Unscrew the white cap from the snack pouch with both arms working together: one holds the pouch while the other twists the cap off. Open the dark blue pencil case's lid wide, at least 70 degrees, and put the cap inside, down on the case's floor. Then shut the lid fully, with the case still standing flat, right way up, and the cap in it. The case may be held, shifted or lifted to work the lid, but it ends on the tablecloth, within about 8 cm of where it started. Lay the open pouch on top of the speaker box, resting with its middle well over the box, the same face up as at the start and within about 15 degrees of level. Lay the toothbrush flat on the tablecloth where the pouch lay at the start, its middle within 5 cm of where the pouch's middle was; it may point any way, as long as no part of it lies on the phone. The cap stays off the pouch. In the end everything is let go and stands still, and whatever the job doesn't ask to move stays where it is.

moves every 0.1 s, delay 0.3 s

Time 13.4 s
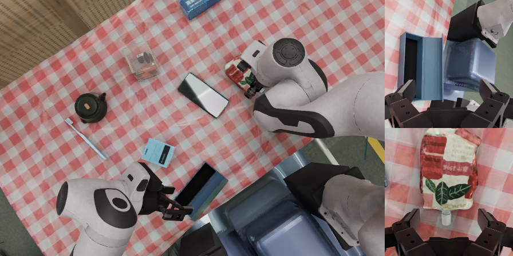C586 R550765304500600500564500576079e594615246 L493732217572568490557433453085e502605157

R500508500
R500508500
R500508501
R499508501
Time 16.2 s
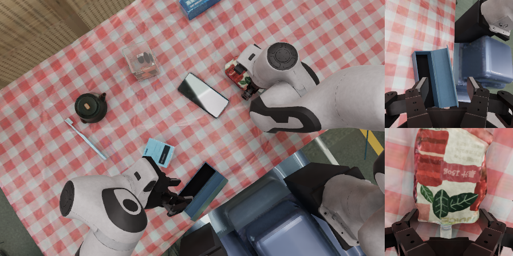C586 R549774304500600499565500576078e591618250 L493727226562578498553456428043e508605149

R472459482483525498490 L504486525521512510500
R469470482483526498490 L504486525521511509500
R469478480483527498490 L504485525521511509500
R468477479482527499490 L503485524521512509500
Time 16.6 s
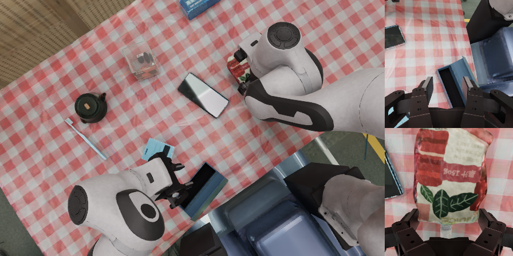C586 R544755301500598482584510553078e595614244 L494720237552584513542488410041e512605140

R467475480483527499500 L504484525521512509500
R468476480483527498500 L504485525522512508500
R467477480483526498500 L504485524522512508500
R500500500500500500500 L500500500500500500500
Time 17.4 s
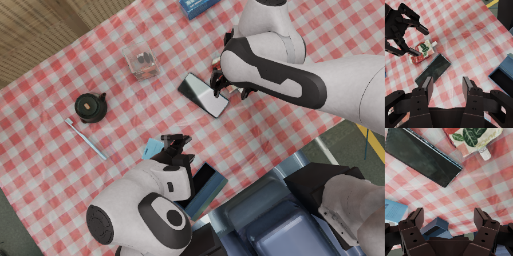C586 R527744290486588455599512493068e594614245 L495712251543583536514533407041e513607132

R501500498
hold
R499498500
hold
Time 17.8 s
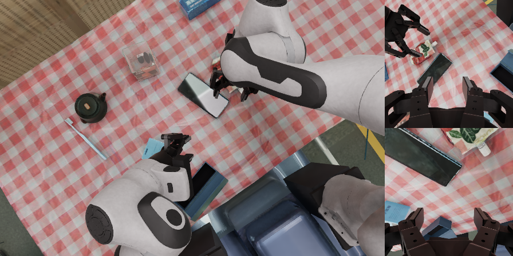C586 R524742288484586452599513490068e594614245 L495711253543582539513537408041e513607132

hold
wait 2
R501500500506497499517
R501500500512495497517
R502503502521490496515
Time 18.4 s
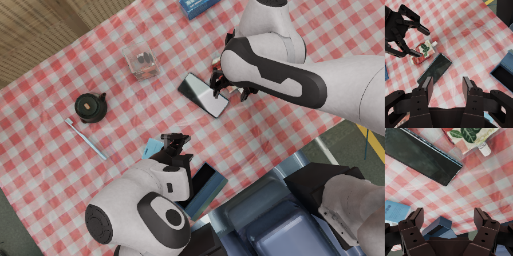C586 R524742288484586452599513490068e594614243 L495711253543582539513537408041e513607132

R504505504525485496506
R511515514524480497500
R516521520520477498500
R518528525516476499500
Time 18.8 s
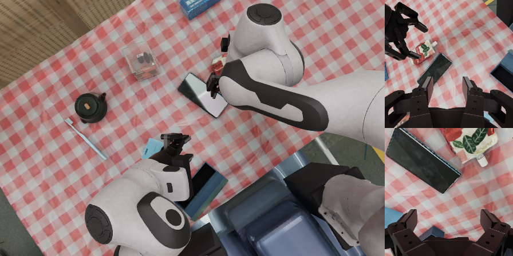C586 R525742290493596474599510509085e595612239 L495711253543582539513537408041e513607132

R517530524513476500500
R513531519507478500500
R511531517504481500500
R507526514501486500500
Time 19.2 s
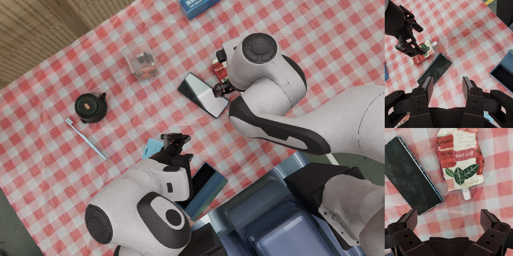C586 R531752298499600497590502544085e594612239 L495711253543582539513537408041e513607132

R504521510501490500500
R501509505500495500500
R498502502
R498499500
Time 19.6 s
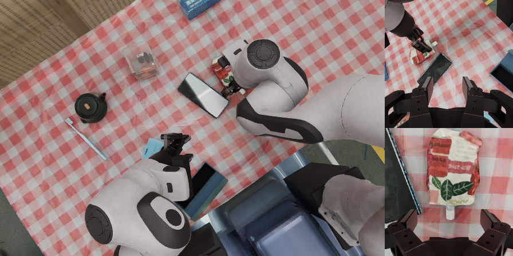C586 R536763303500600499578501563085e591616246 L495711253543582539513537408041e513607132

hold
hold
hold
R500503500
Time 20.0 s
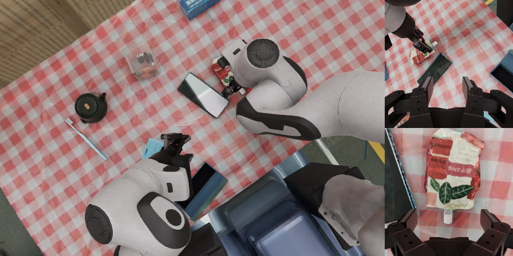C586 R535763303500600500577501564085e590617247 L495711253543582539513537408041e513607132

R501506500500501500500
R500507500
R500507501501502500500
R500507501
R500506501
R500507500
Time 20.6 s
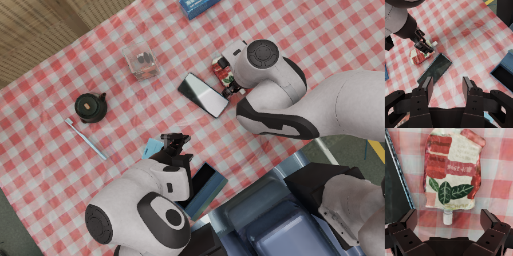C586 R536765303500600499578501562085e589618248 L495711253543582539513537408041e513607132

R500507501
R500506501
R499507501
R499507501
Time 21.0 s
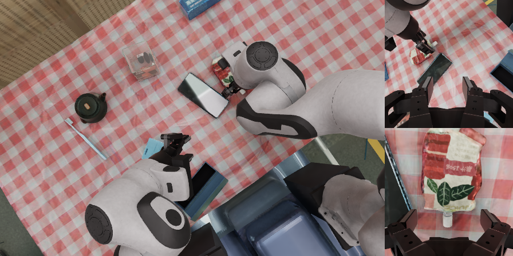C586 R536768303500600500579500562085e588619249 L495711253543582539513537408041e513607132

R499506501
R499507502
R499507503
R499507502
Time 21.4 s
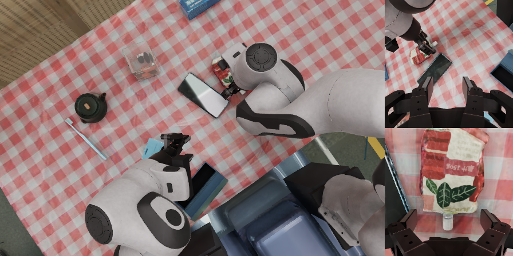C586 R536770302500600500579500562085e587620251 L495711253543582539513537408041e513607132

R498507502
R498505503
R497505504
R497505504
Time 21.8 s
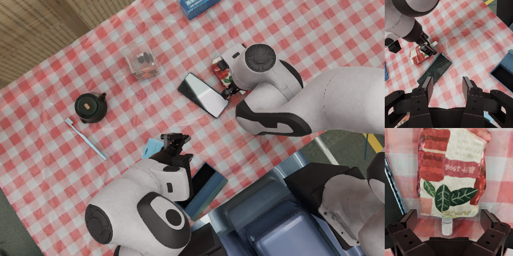C586 R536772303500600500579500562085e586621252 L495711253543582539513537408041e513607132

R498503503
R499502501
hold
hold
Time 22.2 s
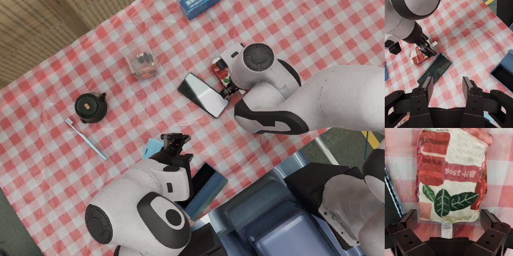C586 R535774304500600500579500562085e585622253 L495711253543582539513537408041e513607132

R499487501
R500474501
R502470497
R504478493499501500500
R502494495
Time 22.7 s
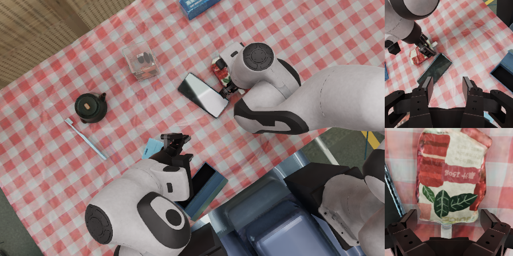C586 R534769305500600501579500562085e587621251 L495711253543582539513537408041e513607132

hold
hold
hold
hold
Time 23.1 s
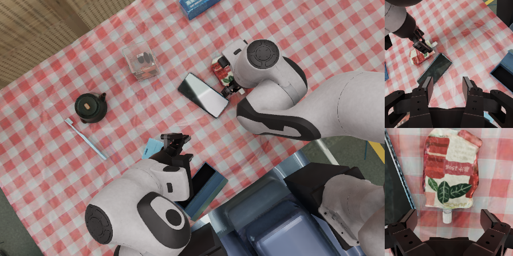C586 R535764303500600500579500561085e590617247 L495711253543582539513537408041e513607132

R500503500
R500506500
R500506500
R499506500
R499506500
R499505500
R499506501
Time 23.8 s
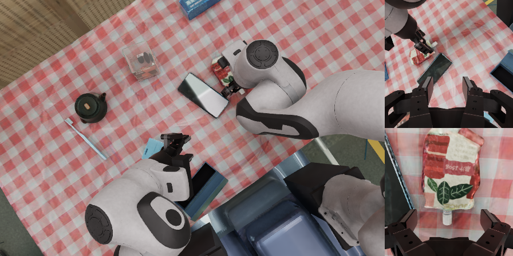C586 R535766303500600499579501561085e589618248 L495711253543582539513537408041e513607132

R499506501
R500506501
R500506501
R500505501
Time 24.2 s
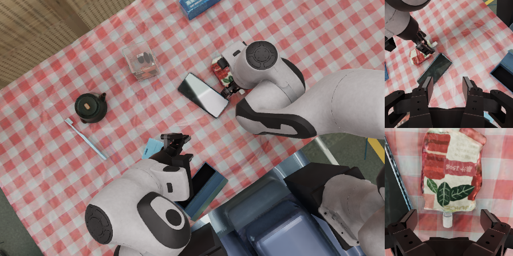C586 R535768303500600499579501561085e588619250 L495711253543582539513537408041e513607132

R500505501
R499506501
R499506502
R499506502
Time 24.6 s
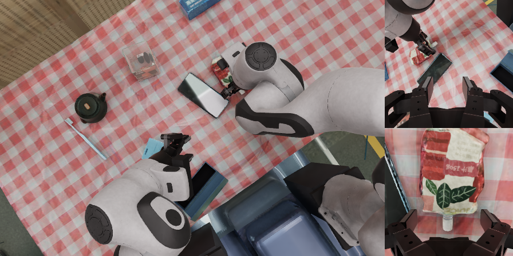C586 R535770303500600499579501561085e587620251 L495711253543582539513537408041e513607132

R499506502
R499506502
R498505503
R498504504
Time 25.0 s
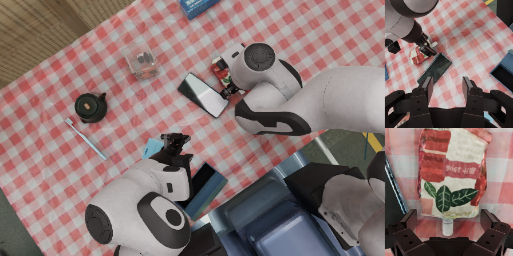C586 R535772303499600499579501561085e586621252 L495711253543582539513537408041e513607132

R498502503
R499501501
hold
hold
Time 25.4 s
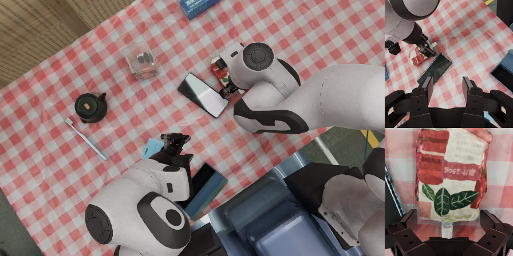C586 R534774304499600499579501561085e585622253 L495711253543582539513537408041e513607132

R500488500
R500476500
R501471498
R502476496500499500500
R502491497
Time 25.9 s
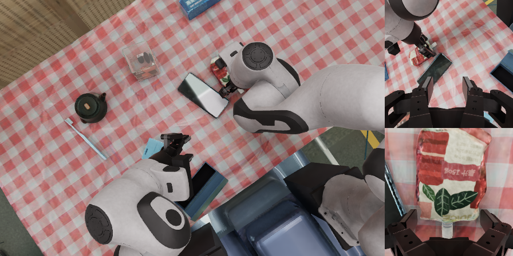C586 R534770304499600500579500561085e587621252 L495711253543582539513537408041e513607132

R502498499
hold
hold
hold
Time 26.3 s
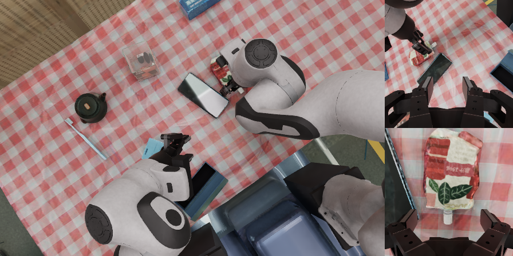C586 R534764304500600500579500562085e590617248 L495711253543582539513537408041e513607132

hold
R500502499
R500505499
R500506500
R499506501
R499506501
R499505501
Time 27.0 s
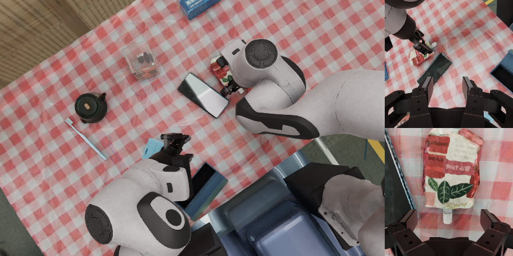C586 R535765303500600500579500562085e589618248 L495711253543582539513537408041e513607132

R500506501
R500506501
R500505501
R500506502
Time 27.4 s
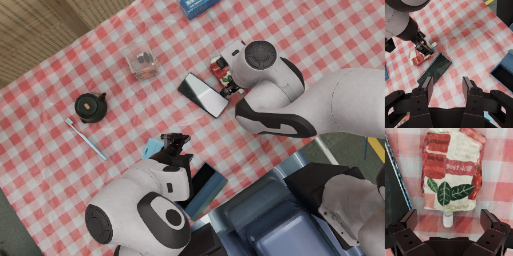C586 R535767303499600500579501562085e588619250 L495711253543582539513537408041e513607132

R499506502
R499505502
R499506501
R499506502
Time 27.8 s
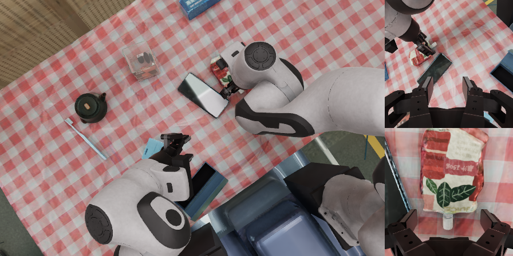C586 R535770303499600500579501562085e588620251 L495711253543582539513537408041e513607132

R499506502
R499506503
R499505503
R498504503
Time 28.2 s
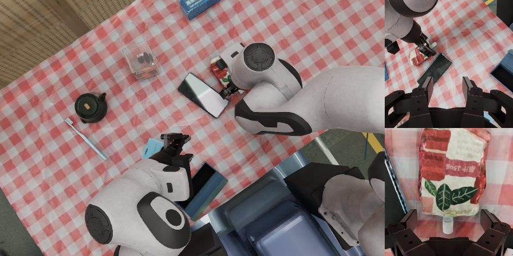C586 R534772303499600500579501562085e586621252 L495711253543582539513537408041e513607132

R497504504
R498501503
R499501502
hold
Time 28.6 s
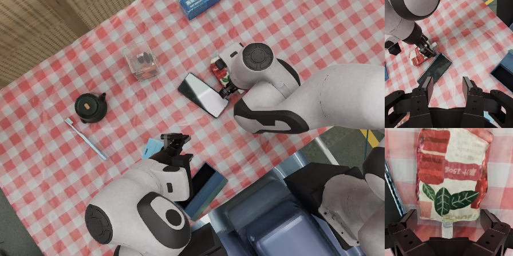C586 R534774304499600500579501562085e585623254 L495711253543582539513537408041e513607132

hold
R500500501500500500475
R500500501500500500475
R500500500500500500478
